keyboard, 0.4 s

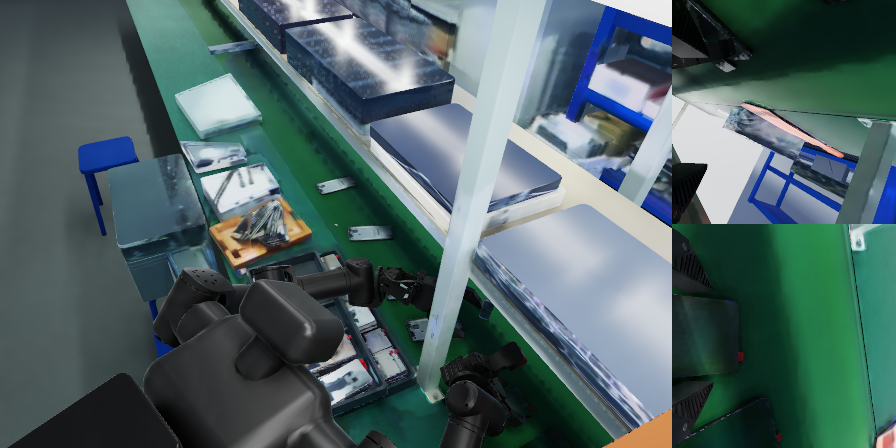R 450 1124 586, 64 76 12, 19 -1 -98, 84. L 367 997 739, 83 24 -50, 40 -89 24, 94. Camera 1145, 0 66 75, 100 0 0

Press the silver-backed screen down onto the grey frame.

R> a5 r4 s1
